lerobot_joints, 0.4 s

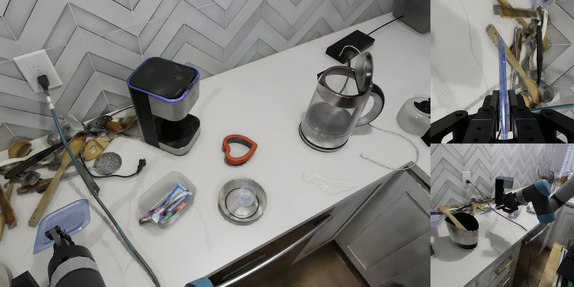R joints -180 -82 145 -207 -80 267, 489 179 172, 79 18 -58, 59 5 81, 8. Camera 150 4 819, 51 -28 -81, -47 -88 1
{"j1.pos": -179.6, "j2.pos": -82.0, "j3.pos": 145.2, "j4.pos": -206.6, "j5.pos": -80.3, "j6.pos": 267.3, "grip.pos": 9}

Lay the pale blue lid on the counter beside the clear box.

{"j1.pos": -180.2, "j2.pos": -69.1, "j3.pos": 147.2, "j4.pos": -219.4, "j5.pos": -77.2, "j6.pos": 266.1, "grip.pos": 4}
